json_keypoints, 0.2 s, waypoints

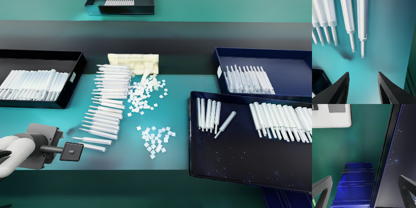R 305 -188 148, 2 -1 -100, 100 -2 2, 89. L 485 472 82, 28 14 -95, -95 18 -25, 39. Camera 379 168 488, 52 -2 -85, -2 -100 1
{"right": {"points": [301.9, -187.3, 267.5, 249.9, -186.8, 146.3, 359.2, -189.2, 148.8]}, "left": {"points": [451.6, 455.1, 196.3, 457.3, 476.9, 74.9, 512.9, 466.3, 89.7]}}

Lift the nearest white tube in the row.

{"left": {"points": [476.4, 453.8, 163.2, 485.3, 473.5, 43.9, 518.3, 466.0, 50.1]}}
